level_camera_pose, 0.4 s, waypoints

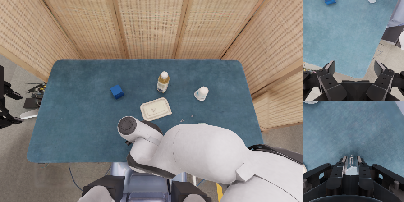R -85 824 91, 1 100 -1, -65 0 -76, 20. L -427 423 133, -1 100 0, 34 1 -94, 76. Camera 852, 0 94 35, 100 0 0
R479706273501600499435500424020 L393606283499600500534501406076

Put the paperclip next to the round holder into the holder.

R479708273500600500437500422020 L393606283500600500534500406076
